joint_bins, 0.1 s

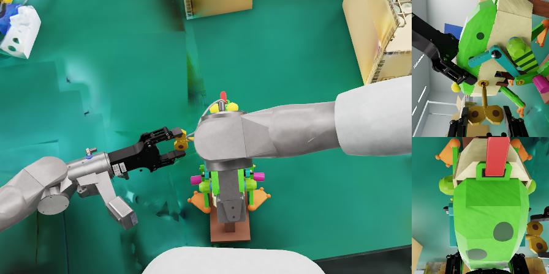R joints 119 11 -125 -103 -8 2 58, 455 -12 190, 50 -1 -86, 1 100 -1, 60. L joints -71 54 112 -82 22 -36 34, 461 86 162, 33 -94 -9, -25 1 -97, 53. Camera 7 -6 1010, 48 3 -88, -4 -100 -6

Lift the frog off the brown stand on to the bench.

128 128 128 128 128 128 128 173 128 128 128 128 128 129 128 147
